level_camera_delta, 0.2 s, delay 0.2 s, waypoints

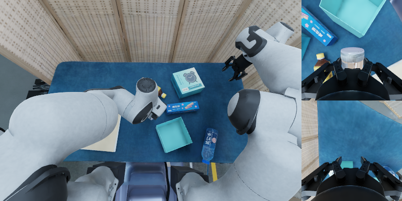R 485 710 448, -23 97 -9, 33 -1 -94, 67. L 3 757 220, 4 100 -2, -63 1 -78, 67. Camera 857, 1 93 36, 100 -1 0

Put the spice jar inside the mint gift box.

R501500500501499500501 L590440410502486505460
